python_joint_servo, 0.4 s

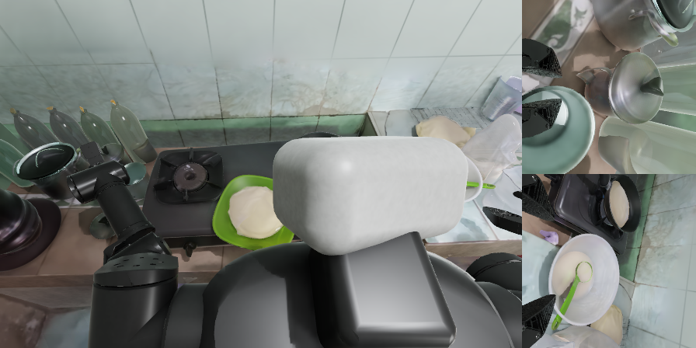R joints 22 -25 -71 -150 5 74 97, 271 -448 399, 75 31 -59, 39 -92 2, 92. L joints -34 19 35 -68 -13 61 -14, 539 628 94, 55 33 -77, 51 -86 0, 27. Camera -25 88 908, 59 0 -81, -1 -100 0
right.servo_j([0.382, -0.444, -1.238, -2.626, 0.086, 1.286, 1.696])
right.gripper.move(0.092)
left.servo_j([-0.586, 0.323, 0.603, -1.183, -0.235, 1.069, -0.253])
left.gripper.move(0.027)

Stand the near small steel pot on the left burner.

left.servo_j([-0.591, 0.325, 0.601, -1.179, -0.233, 1.070, -0.252])
left.gripper.move(0.000)
